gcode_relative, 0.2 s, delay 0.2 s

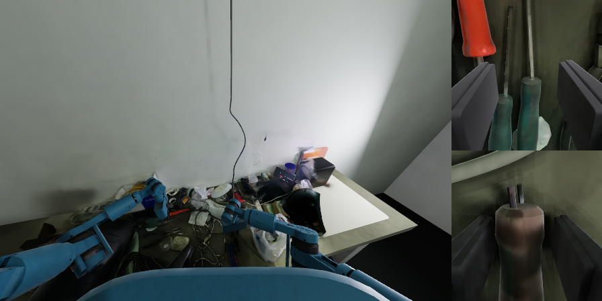R 454 -30 16, 3 0 -100, 18 -98 0, 33. L 540 410 76, 0 0 -100, -95 -31 0, 35. Base. Camera 54 -2 867, 85 1 -53, 0 -100 -3

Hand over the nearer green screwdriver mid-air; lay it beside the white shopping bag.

T1 G91 G1 X0.2 Y-1.3 Z37.6 A-0.2 B0.0 C-0.1 S33.2
T2 G91 G1 X-2.2 Y0.9 Z-23.8 A-0.1 B0.4 C0.6 S15.8
